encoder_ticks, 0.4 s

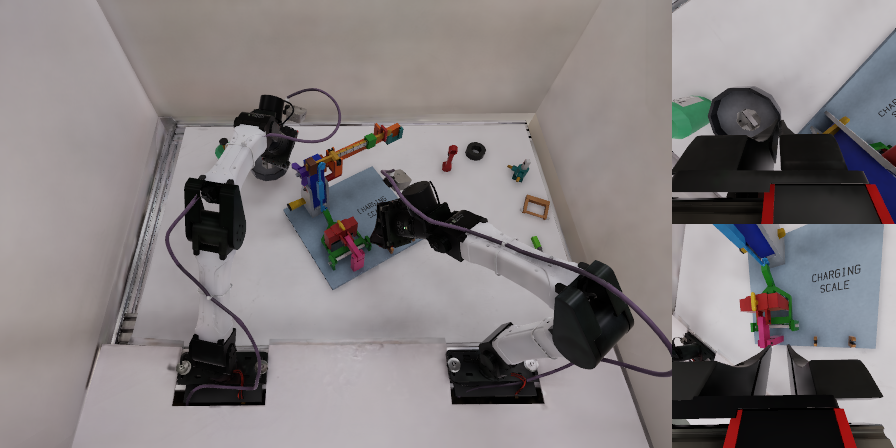R joints 37 79 53 -17 -9 21, 272 -53 131, 48 56 -68, 44 -82 -36, 23. L joints -12 131 119 -48 5 9, 521 185 92, 45 -19 -87, -39 -92 0, 4. Camera -169 41 950, 50 1 -87, -1 -100 -1
2466,2950,2646,1860,1948,2288,23,1911,3538,3397,1499,2109,2154,4

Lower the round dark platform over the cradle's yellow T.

2303,2966,2526,2066,1697,2314,23,1957,3387,3282,1445,2132,2187,0
